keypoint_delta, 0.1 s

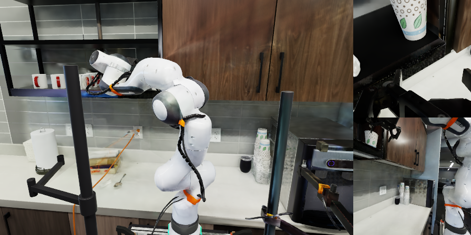R -210 131 1225, 45 45 77, 80 18 -57, 88. Camera 827, 0 26 97, 100 0 0

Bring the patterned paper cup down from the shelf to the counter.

R471479575535480501531448490
